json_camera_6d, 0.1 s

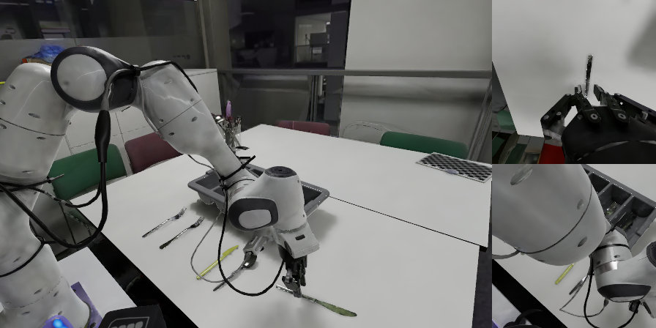R 144 331 691, 20 92 33, 46 -39 80, 35. Camera 639, -6 -91 -42
{"arm": {"position": [0.144, 0.331, 0.691], "rotation": [-0.864, 0.003, 0.503, 0.463, -0.386, 0.798], "gripper": 0.035}}

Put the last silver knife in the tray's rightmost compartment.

{"arm": {"position": [0.154, 0.345, 0.698], "rotation": [-0.860, 0.019, 0.511, 0.461, -0.404, 0.790], "gripper": 0.034}}
